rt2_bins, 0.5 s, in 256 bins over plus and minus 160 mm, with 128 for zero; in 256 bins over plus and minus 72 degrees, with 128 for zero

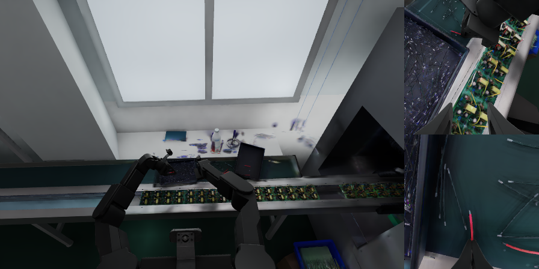R 600 -62 13, 14 5 -99, 28 -96 -1, 0. L 558 105 155, 4 -70 -72, -80 -45 39, 33. Camera -109 -54 1141, 70 -1 -72, -3 -100 -2

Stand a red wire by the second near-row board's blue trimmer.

0 125 137 148 128 128 128 255 128 128 128 128 128 128 169
